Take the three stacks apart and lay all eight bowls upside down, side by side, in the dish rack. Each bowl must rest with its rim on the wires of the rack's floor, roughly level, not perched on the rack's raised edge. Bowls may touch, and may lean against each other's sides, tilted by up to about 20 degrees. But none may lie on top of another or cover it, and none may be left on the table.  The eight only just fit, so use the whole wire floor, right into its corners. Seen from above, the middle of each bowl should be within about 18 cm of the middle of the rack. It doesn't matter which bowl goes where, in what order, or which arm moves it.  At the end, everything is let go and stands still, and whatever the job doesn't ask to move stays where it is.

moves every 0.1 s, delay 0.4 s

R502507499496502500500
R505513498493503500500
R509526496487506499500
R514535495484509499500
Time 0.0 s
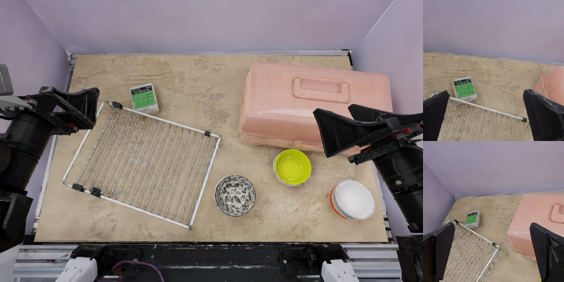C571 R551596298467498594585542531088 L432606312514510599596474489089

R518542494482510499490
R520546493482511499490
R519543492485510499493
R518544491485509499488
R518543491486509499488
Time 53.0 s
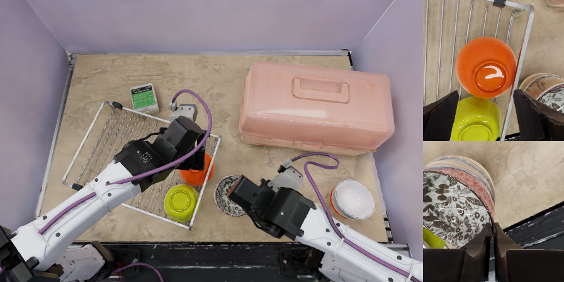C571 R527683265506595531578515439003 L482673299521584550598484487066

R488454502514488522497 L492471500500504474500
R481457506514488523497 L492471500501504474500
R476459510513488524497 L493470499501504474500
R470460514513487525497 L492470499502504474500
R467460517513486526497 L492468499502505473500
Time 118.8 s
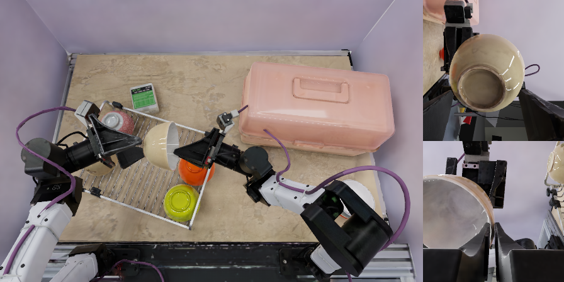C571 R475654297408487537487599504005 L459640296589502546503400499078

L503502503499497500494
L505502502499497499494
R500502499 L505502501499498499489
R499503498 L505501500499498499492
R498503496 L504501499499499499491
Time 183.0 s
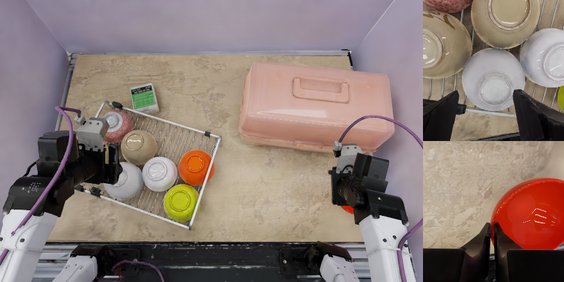C571 R590691277516591538599484498004 L426672292512583555599496485065

R454466508498503520497 L525484498494501479500
R454466508498504521497 L525484499494500478500
R455467508498504520497 L525484500494500478500
R455468509498505521497 L526484501494500478500
R454468510498504521497 L527483503495500477500
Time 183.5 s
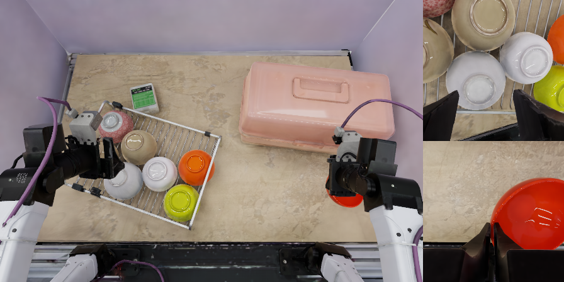C571 R578679281497593537600503501004 L430668293527581552596477484065

R455469510498504521497 L526482505496500478500
R454468511498504521497 L526481507497500477500
R453467511498504521497 L526481508497500477500
R454468510499503521497 L525481507497500478500
R453467511499503521497 L526483507496500477500
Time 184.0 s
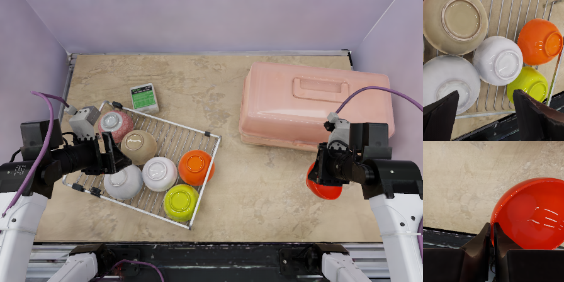C571 R563670285478591536597524499004 L437666294544576549589457487065

R453467513499503522497 L526484506496500477500
R455467516500503521497 L525487504495501478500
R453466519501503522497 L526490503494501477505
R452465519502503523497 L527492502493501476505
R454464518502502522497 L526492502493501478500
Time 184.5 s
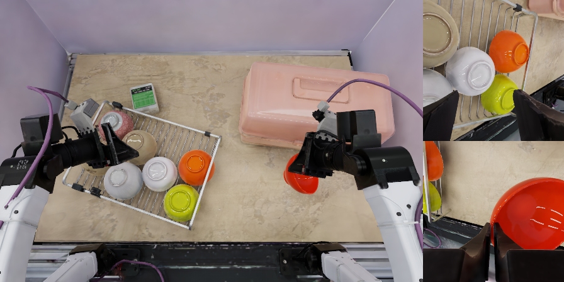C571 R548663289461586533590542496004 L443662298558565550578439489065

R452463519503502523497 L528491502494502477500
R451462520503502524497 L529489503495502477500
R454463519503502523497 L528490502495503478500
R452463520502502524497 L528489503495503478500
R451463520502501524497 L528487504495503477500
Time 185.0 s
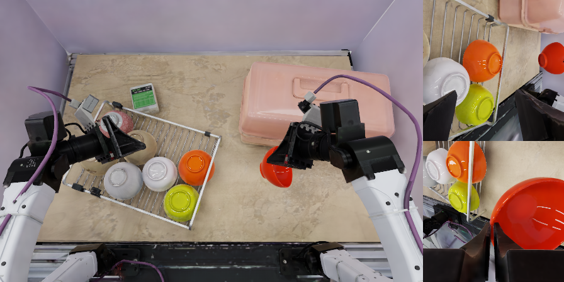C571 R533658293446578532580559492004 L449660302569552551563423493069

R454465518502501523497 L526489503495503479500
R453465517502500524497 L527489502495503478500
R456467516502500524497 L526488503496503479500
R458471515501500522497 L525489502496503479500
R469478510500499517497 L518490501497503485500
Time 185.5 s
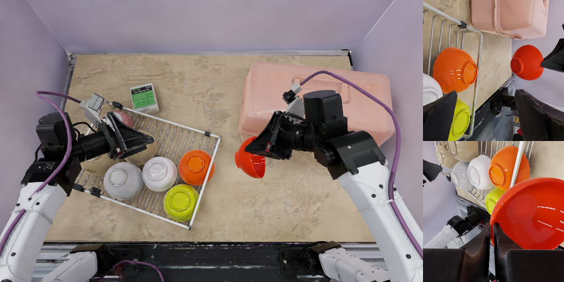C571 R518651299432565534565575490004 L457658305578536551545411496069

R473479508500499517497 L518489500498502485500
R477479507501499518497 L518489499498502485500
R477481505501499518497 L520493498497503485500
R477481504501498517497 L518495500496502487500
R482480503502498513497 L513493501497502490500
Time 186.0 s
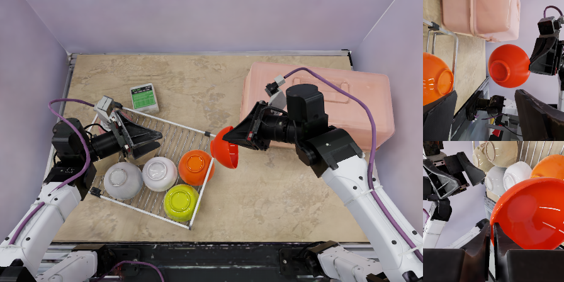C571 R506646304421550535549586489004 L464657307583521551525403498069

R484480503502498512497 L512493500498501492500
R486482501502498511497 L512496500498500492500
R486485500502498511497 L513500500497500492500
R485487499501497511497 L513502500496500492500
R486487500501497511497 L511500502496500493500
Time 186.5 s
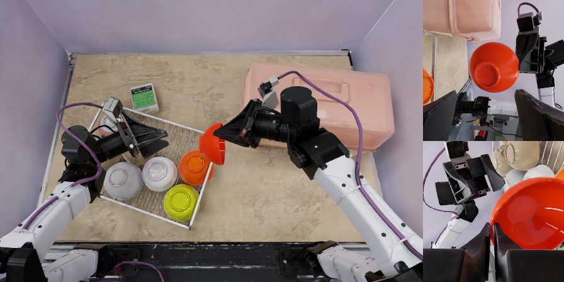C571 R500644306415539536537592487003 L469655307586509550511401499069

R488486500502497509497 L509499501497500495500
R491486499502497507497 L506499501498500497500
R493486498502497505497 L505502501497500498500
R494487497502497505497 L504504501496500499500
R494488497502498504497 L504506500496500499500
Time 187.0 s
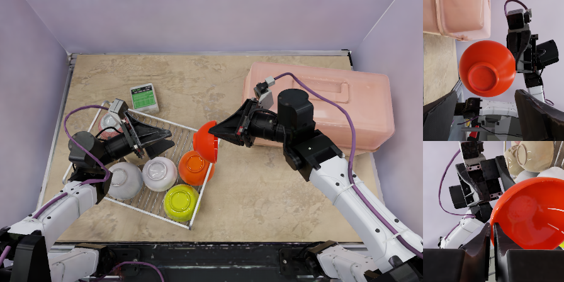C571 R497644307413533536530595486003 L472654307587502549503400499069

R494488497502498504497 L504506500495500500500
R495490497502498503497 L503506500496500500500
R497492498501498502497 L502504501497500500500
R499494500 L501504501497500500500
R500496501 L500503501
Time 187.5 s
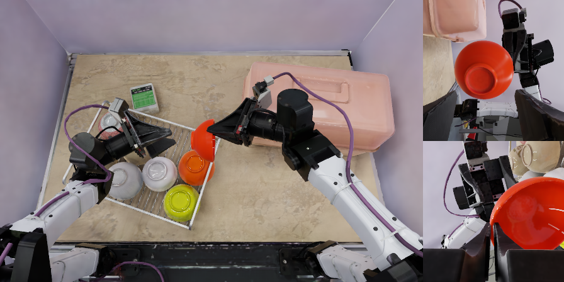C571 R496642307412530536527595487003 L473653307587500549501400498069

R500496501
R500497502
R500497502
R500497502
R500496502
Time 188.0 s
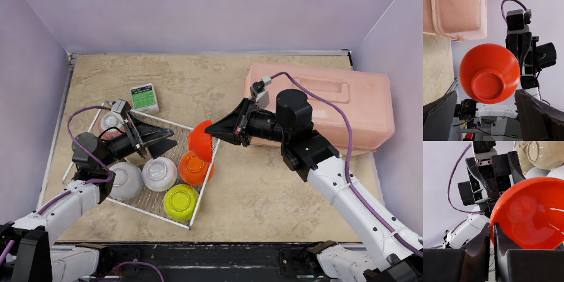C571 R495641306410528534525596488003 L474654307587501549501400501069

R501496502
R501498501
hold
hold
hold
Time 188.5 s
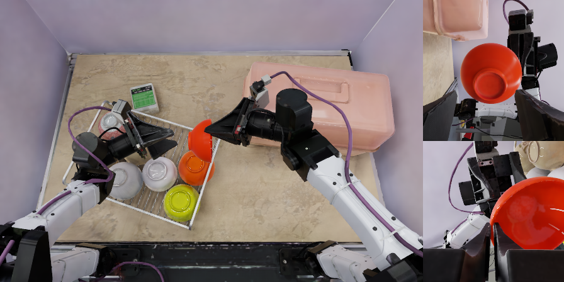C571 R495640307410527534525596488003 L474655307587502549501400502069

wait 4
L506497498
L511495496501499499500
L516494496
L518493497501498498500
L516493499501497498500
L515493502502496498500
L511494503502496499500
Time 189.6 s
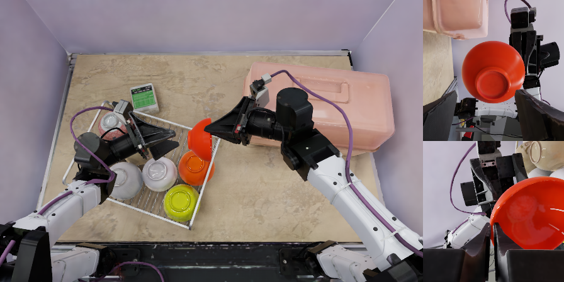C571 R495640307410527534525596489003 L476655306588502548501400502069

L508494504502496499500
L507494505502497499500
L504494505502497499500
L505493504503498499500
L505494505503498499500
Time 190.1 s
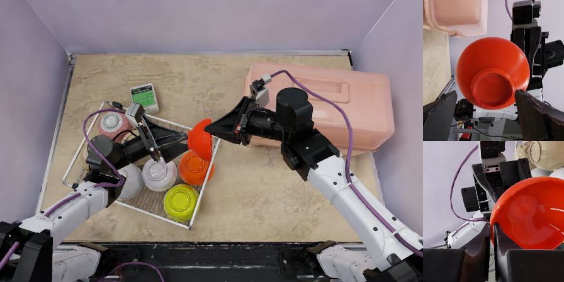C571 R495640307410527534525596489003 L483655304588502548500400503069

L507493505503498499495
L507493505503498499495
L507493505503499499490
R498499499 L507494504502499499493
R498499498 L506494503502500499493
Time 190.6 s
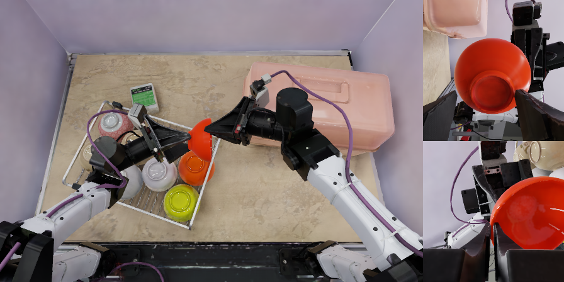C571 R495640307410527534525596488003 L484655304587502549500400503069

R497498498 L505496501
R497498497 L505496501
R497498497 L505496501
R498498497 L505496501
R497498497 L505496500502501500475
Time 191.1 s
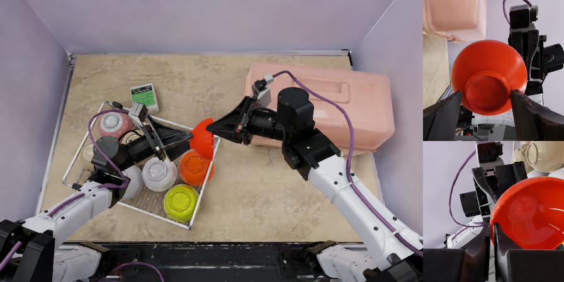C571 R496641308411528536526596487003 L485654305586501551500400502058

R497498496 L504496500502501500475
R497498496 L504495499502501500478
R497498495 L504495498502501500480
R496498495 L504495498502501500480
R496498495 L504495498502502500480
R496498495 L504495497
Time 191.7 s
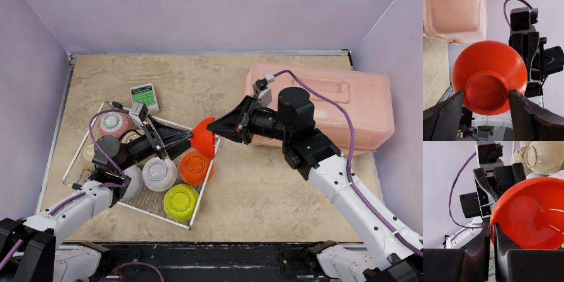C571 R496641308411528537526596488004 L486654306586501552500400503054

R496498495 L504495497
R496498495 L504496498
R496499495 L503496498
R496499495 L503496498
R496499495 L503496498
R496499494 L503496498
R496499494 L503496498
R496499495 L503496498
R496499494 L503496498
R496499494 L503496498
R496499494 L503496498
R496499494 L503496498
R496499494500498501516 L503496498
R496499494500498501516 L503496498
R496499494500498501514 L503496497
R503501501 L498499500501500500484
R505501503 L496501500501499500484
R505501503 L496501500501499500484
R505501503 L497501500
R509500503 L493501500
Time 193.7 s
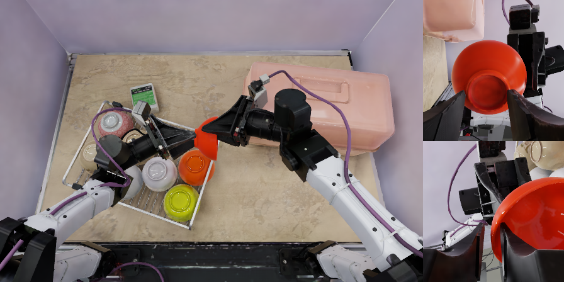C571 R494640306410527534525596490019 L487653306587500550499400502050

R513498503 L488501500
R516497503 L481500501501500505490
R516498503 L475499502501500510490
R515501501 L474498502502500517490
R514501500 L475496504503501522490
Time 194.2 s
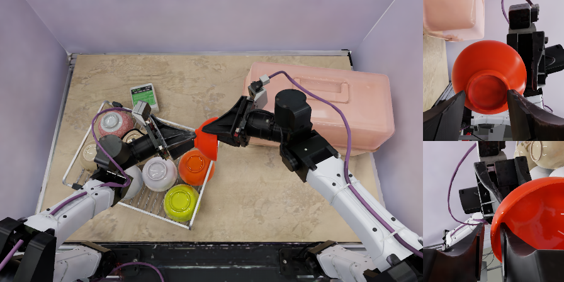C571 R494640306410526533524596490019 L487653305587500550499400501050

R514502499498500498507 L478498505503502526490
R514503500498500498507 L479505505501503529490
R514503500499500497517 L479514503498503530490
R514503500499500497513 L479518501497502531490
R515502499499500497520 L478521501497502531490
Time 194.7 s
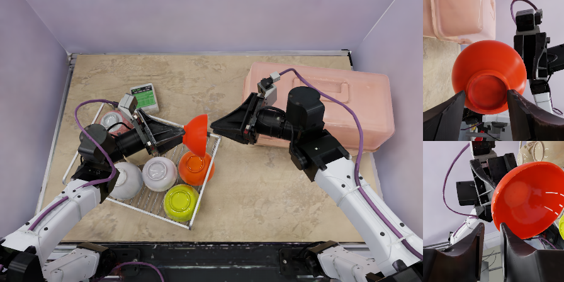C571 R499637307410524535522597490019 L479650308586510551514401496050

R515500499499500497512 L477523503497500532490
R514499500500500497520 L477526505497500532490
R514499500500500498513 L477527505497499532490
R513497500500500498520 L479526504498500532490
R514496500501500498512 L481524503499500532490
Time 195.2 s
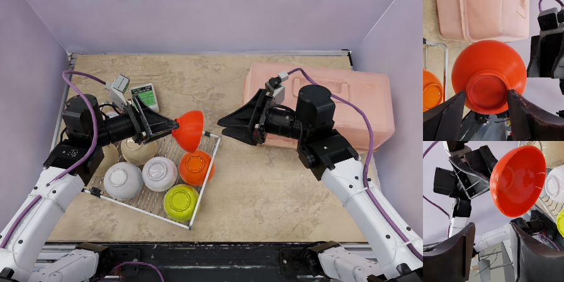C571 R504636307410525535522597489044 L474648311580534549545411489050

R514495500501500498520 L483523502500501532490
R514494500501499498513 L484523503500500532490
R513493501501499498513 L484524503500500532490
R513492501501499498505 L484525504501499532490
R513491501 L485526503501499532490
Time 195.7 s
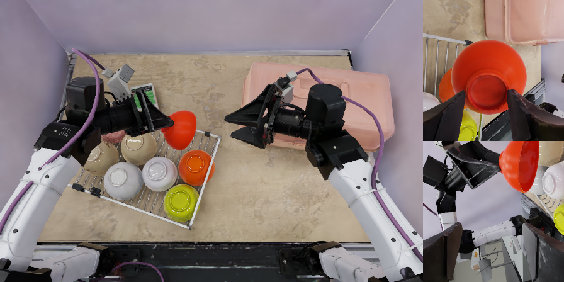C571 R509636307410525535522597488072 L468653315564559550573432487050

R513491500 L486526503502499532490
R512491500 L489524503502498531490
R511490500 L490521502502498528490
R510490500 L489516502502497524490
R507491500 L488510502502497517490
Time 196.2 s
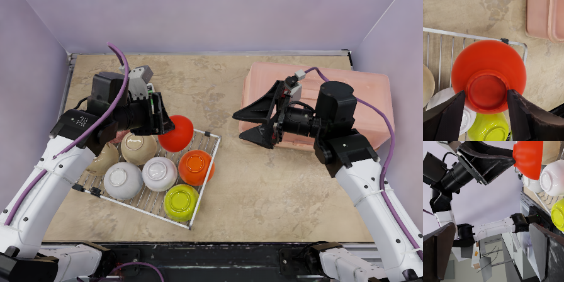C571 R513635307410526534522597487087 L466661317541576549591462483050

R506492500 L488507503502496514490
R506492500 L490506502502496511490
R507492500 L492508502502497511490
R508492501 L494510500501498511490
R507492500 L495510500501498510490
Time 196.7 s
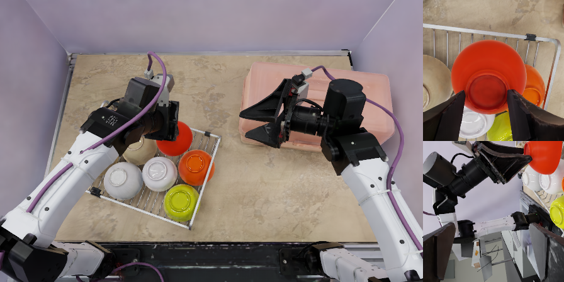C571 R517634307410526534522597487087 L467668317522584550597487479050

R505492500 L493509501500497508490
R503492500 L492506501500497506490
R503493500 L492504501500497505490
R503493501 L493503500500497505490
R502494501 L493503500500497504490
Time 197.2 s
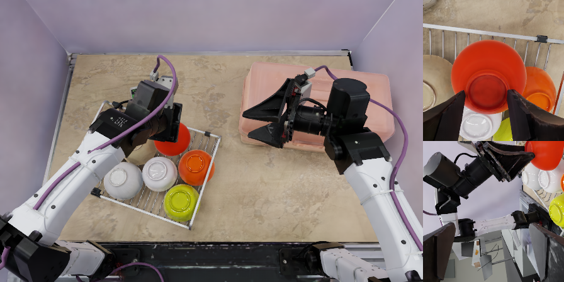C571 R518634307410526534522597487087 L467670317514584552598496479050

R501497501 L493503500500498504490
R500501500 L494503500500498503490
R500502500 L496503499
L497503498
L498503498
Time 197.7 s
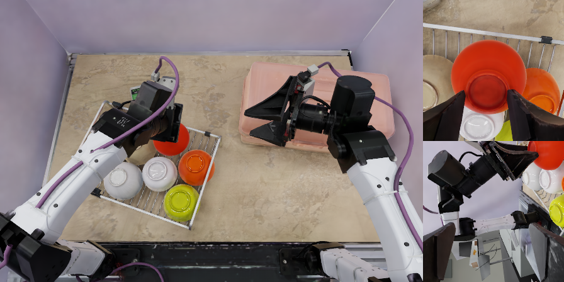C571 R519632307410526534523597489087 L466670318512584553598499480050

L499503497
L500503498
L500502498
L500502498
L500502498
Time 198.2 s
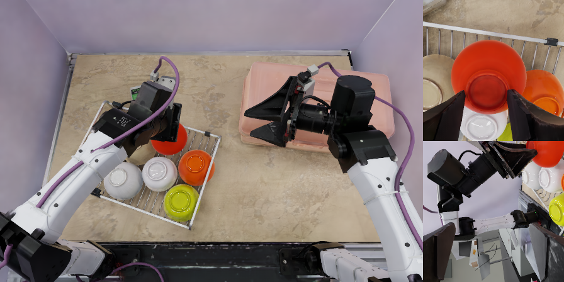C571 R519632307410526534524596489087 L465670318509584553598501482050

L500502498
L500502499
L500502499
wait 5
L501509500496500500490
L502519500493500501490
L503527502493500501490
L504528503495500500490
L504522504
L504519506
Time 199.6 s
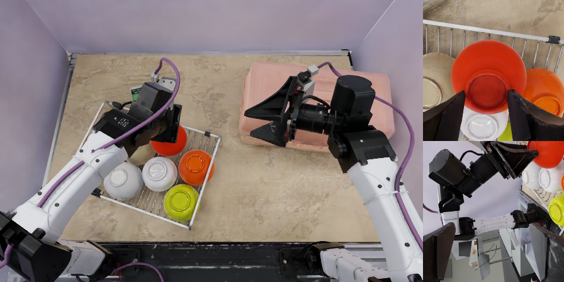C571 R519632307410526534524596489087 L465672317508585552598502481050

L503518505
L503517504
L502513503
L502510503
L502510502
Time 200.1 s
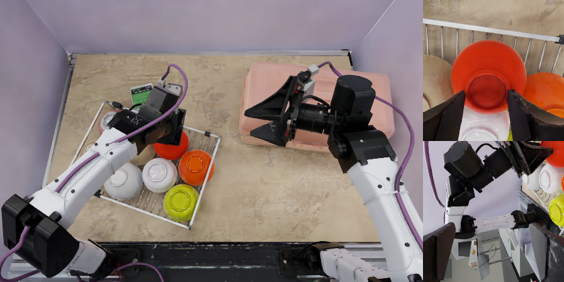C571 R519632307410526534524597489087 L465681318507588547598503481050

L501511501
L501509500
L501508500
L501507500
L501507500
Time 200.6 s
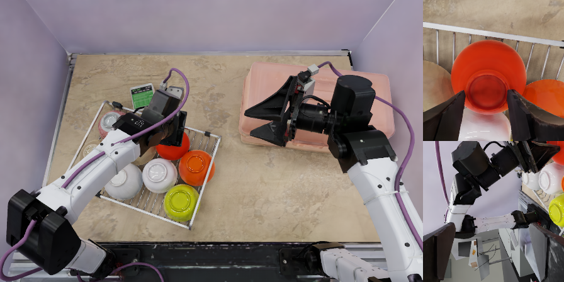C571 R519632307410526534524597489087 L466685319507587548598503481050

L501506500498500499514
L501504500498500499510
L501499500498500499509
L500492500
L500482501
L500474501
